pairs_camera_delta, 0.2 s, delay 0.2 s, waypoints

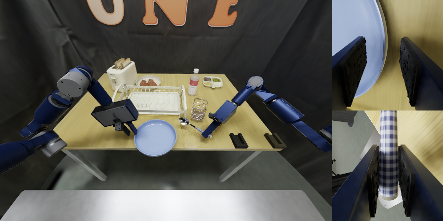R 188 114 537, -61 76 20, 49 17 86, 14. L -166 103 543, 28 70 66, -96 21 19, 30. Base. Head 0 44. Camera 512, 1 -72 -69

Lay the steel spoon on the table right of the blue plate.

R: position x=+3 y=+1 z=+2 grip=-14 | L: position x=+0 y=+0 z=+0 rotation rx=-0.1 ry=-0.1 rz=-0.3 grip=-1 | base forward=+0 left=+0 turn_left=+0.0 | head pan=+0.0 tilt=-0.8
